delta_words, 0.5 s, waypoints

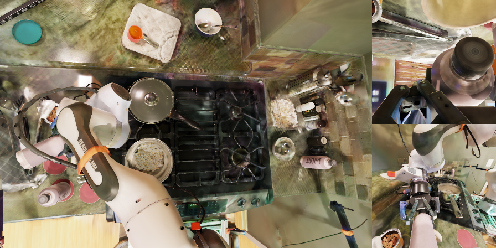R -283 785 19, -66 63 -42, 52 -3 -85, 65. Camera 929, 22 96 14, 97 -23 0

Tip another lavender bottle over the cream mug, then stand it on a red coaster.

R right 3 down 4 near 6 tipaway 1 close 40
